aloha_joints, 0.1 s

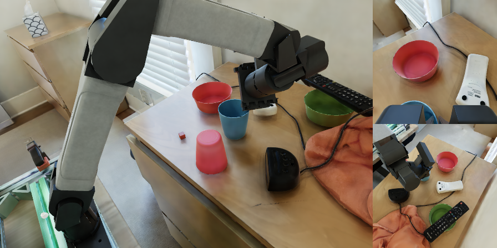R joints -11 126 98 -55 -52 -71, 444 23 71, 23 76 -61, 92 -38 -13, 6. Camera 97 -365 460, 33 71 -63, 84 -53 -16
[-0.192, 2.191, 1.708, -0.955, -0.904, -1.242, 0.08]

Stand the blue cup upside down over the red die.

[-0.194, 2.140, 1.788, -1.038, -0.901, -1.244, 0.03]
